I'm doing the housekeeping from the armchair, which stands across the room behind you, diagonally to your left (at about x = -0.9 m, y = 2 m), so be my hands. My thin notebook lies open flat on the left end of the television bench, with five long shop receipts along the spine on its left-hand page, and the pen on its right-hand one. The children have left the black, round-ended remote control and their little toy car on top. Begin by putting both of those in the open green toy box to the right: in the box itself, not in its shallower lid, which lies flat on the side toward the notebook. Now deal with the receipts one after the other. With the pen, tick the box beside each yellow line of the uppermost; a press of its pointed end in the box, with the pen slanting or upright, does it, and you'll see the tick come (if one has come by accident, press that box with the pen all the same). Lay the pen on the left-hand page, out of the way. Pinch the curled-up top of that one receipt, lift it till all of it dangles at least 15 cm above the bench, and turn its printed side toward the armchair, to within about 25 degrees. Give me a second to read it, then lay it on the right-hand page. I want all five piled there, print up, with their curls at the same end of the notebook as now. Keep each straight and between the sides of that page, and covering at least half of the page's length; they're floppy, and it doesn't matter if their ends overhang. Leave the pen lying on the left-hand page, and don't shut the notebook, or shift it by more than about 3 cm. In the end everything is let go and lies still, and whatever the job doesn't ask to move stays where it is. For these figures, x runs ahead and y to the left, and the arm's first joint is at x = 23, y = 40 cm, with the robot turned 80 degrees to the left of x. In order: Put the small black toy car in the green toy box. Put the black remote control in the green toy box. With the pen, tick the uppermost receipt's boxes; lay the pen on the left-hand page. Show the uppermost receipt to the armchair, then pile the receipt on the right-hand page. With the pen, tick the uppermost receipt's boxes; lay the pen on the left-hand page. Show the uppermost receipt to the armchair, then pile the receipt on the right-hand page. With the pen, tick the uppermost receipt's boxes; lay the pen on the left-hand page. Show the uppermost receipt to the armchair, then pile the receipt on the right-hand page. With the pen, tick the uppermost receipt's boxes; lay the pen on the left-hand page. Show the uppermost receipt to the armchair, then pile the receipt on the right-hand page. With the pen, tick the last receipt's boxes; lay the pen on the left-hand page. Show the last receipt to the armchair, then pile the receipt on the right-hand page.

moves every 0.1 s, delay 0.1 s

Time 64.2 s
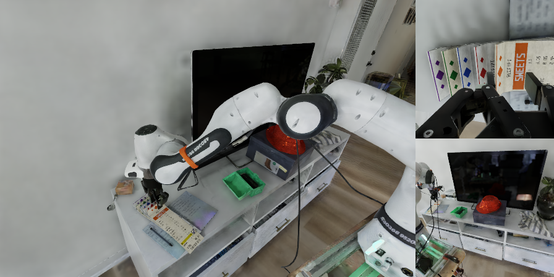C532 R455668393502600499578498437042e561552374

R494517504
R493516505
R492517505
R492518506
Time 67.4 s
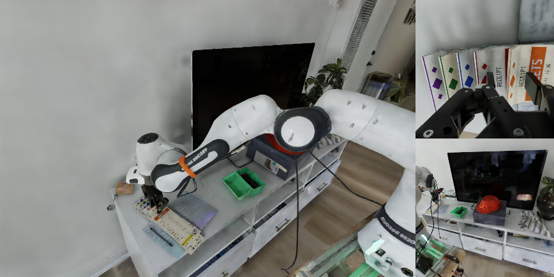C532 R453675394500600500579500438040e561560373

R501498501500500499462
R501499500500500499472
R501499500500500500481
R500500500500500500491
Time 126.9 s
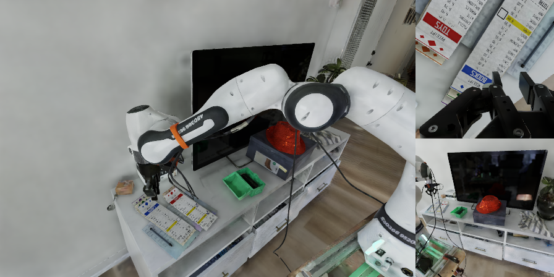C532 R456649387509599491494492400028e560542369

R497478479503530494500
R497479479503530494500
R497479479503530494500
R497479480504529494500
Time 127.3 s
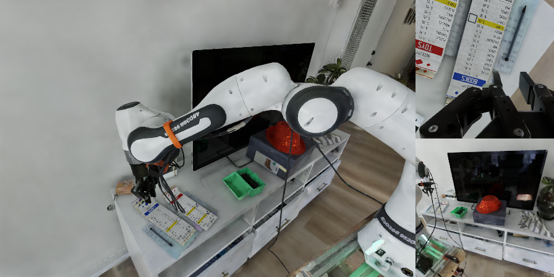C532 R453643378512599490464495407028e559541364

R497480480504529494500
R499486488503521495500
R501492496502514496500
R503497503502508497500
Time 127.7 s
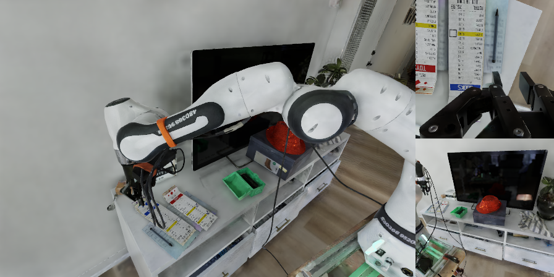C532 R452638372513599489446498416028e558541361

R504501506501506498500
R504503506501504499500
R503503504501504499500
R503502503501503499500
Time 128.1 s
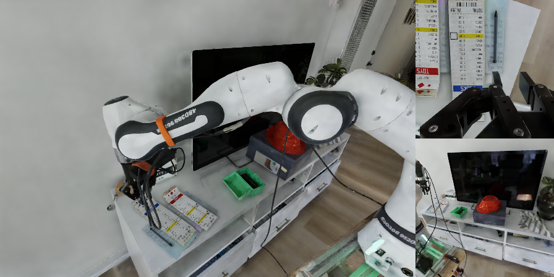C532 R452637373514598490443499418028e558542360

R502501502
hold
hold
hold
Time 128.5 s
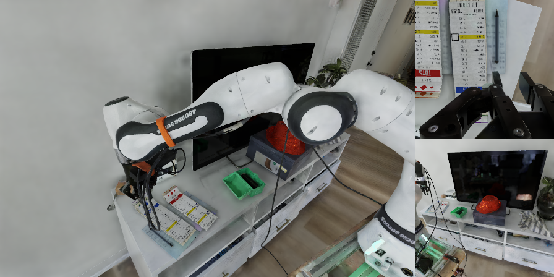C532 R452638373514598490441500419028e558542361

hold
R505510497
R509521494
R513534491
R515542489
R515542490
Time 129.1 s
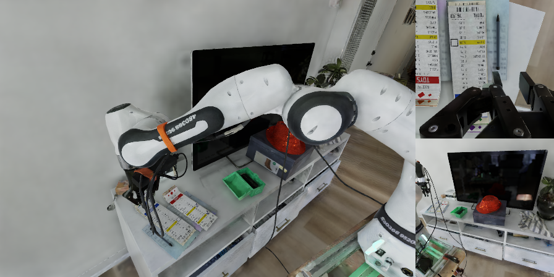C532 R456645371516598489441501419028e558542361

R516543490
R516542490
R515541490
R514542490
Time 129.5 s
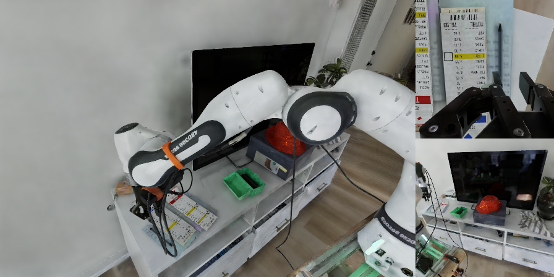C532 R460657368516598489441501419028e558542361

R512539492
R508530494
R504526497502499502500
R500522499502499503500
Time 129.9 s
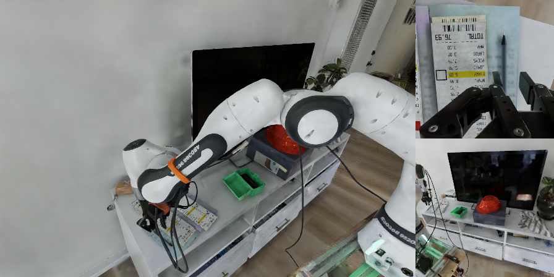C532 R465668365517598488441500420028e557544361

R498519501502499503500
R497518501502499503500
R496516501502498503500
R494514502502498503500
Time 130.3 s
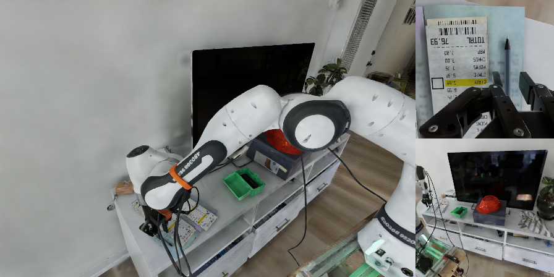C532 R466674365517598488440500420028e557547361

R493511502502498503500
R492510503502498503500
R492511503502498503500
R492512503502498503500
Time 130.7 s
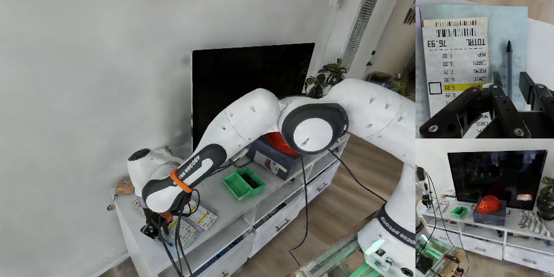C532 R466676365517598487440500420028e557549361

R492512503502498503500
R492510502503498503500
R491507502503498503500
R491505502503498503500
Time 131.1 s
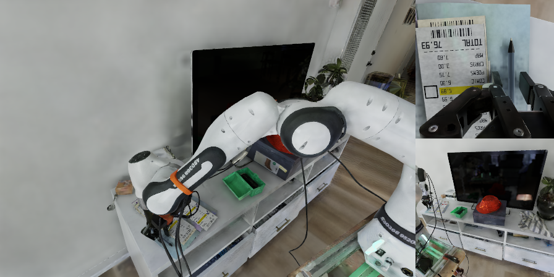C532 R467678365517598487440500420028e557551361

R491503502503498503500
R492504502503498503500
R493504502503498503500
R494504501502498502500
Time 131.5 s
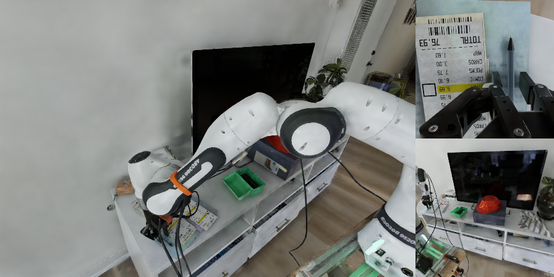C532 R466679365516598488440500420028e557551361

R496503501
R497503501
R498503501
R499502501
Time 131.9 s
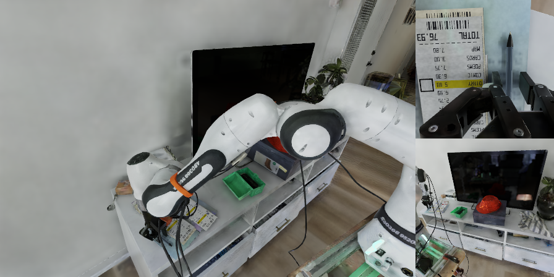C532 R464679365515598490442500419028e556552361

R500502501
hold
hold
R501502500500500500472
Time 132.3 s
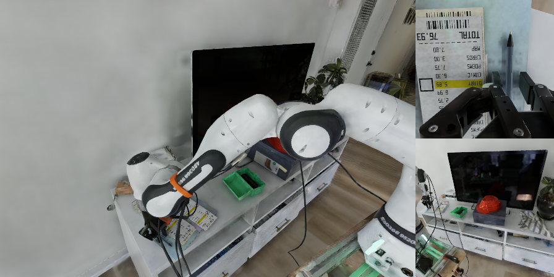C532 R464679365515598490442500419028e556552361

R501502500500500500472
R501502500500500500476
R503503499500500500485
R503503499500500500493
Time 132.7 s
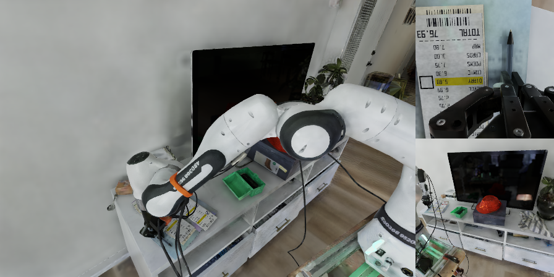C532 R464679366514599490442500419007e556552361

R503502499500500499493
R503502499500500499493
R503502499
R503502499
R503502499
R503502499
R503488499
R503474499
R504458503502500502493
R506444508504500505493
R512446516508500509493
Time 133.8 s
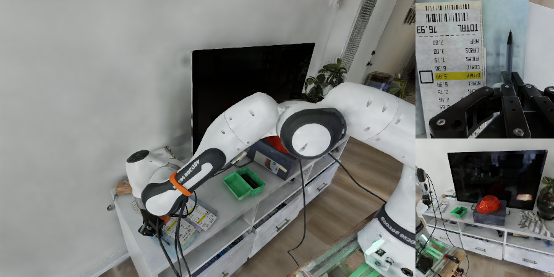C532 R461676366511599491441500419007e557549361

R520453523510500512493
R527465527512500514493
R532473527512500515493
R534476526513501515493
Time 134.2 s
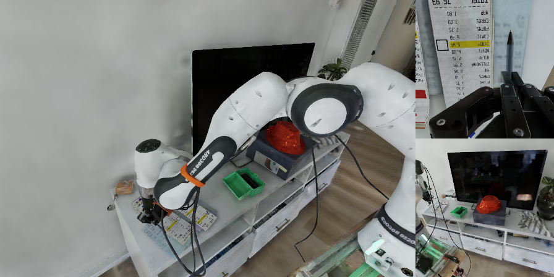C532 R458666374495600502442499419007e559536361

R534477525513501515493
R532475524513501515493
R530475522512501515493
R526477515508501510493
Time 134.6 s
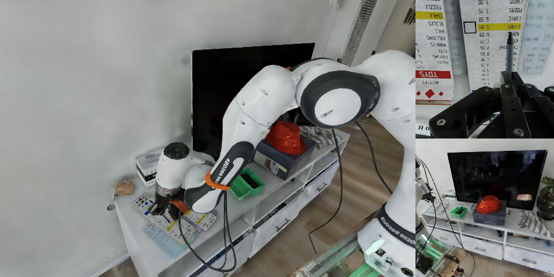C532 R462664383475595517443499418007e561528357

R524481513507502509493
R521484514506502508493
R519486515507502509493
R517490511505502506493
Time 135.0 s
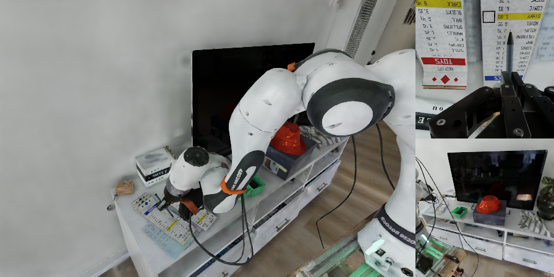C532 R464661388463590525443500418007e560525350

R515497507503502503493
R513502505
R511505506
R510506507
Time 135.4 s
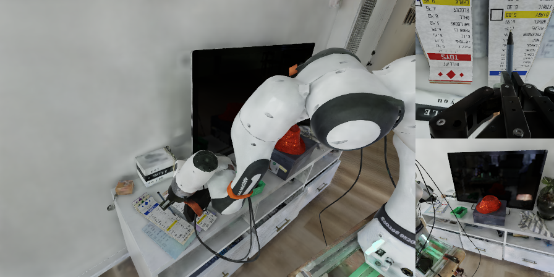C532 R466661389459587528444501417007e559526344

R509507507
R508505506
R506502506
R505499506500503501493
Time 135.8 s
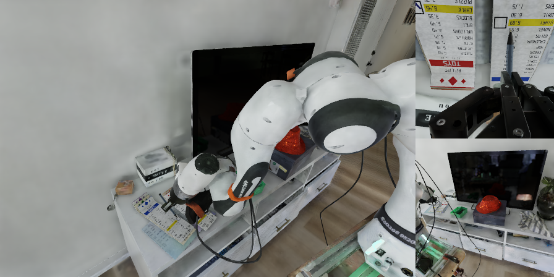C532 R467663389460587528444501417007e559528343

R504497507500503501493
R504497506500503501493
R505498506500503500493
R505498505
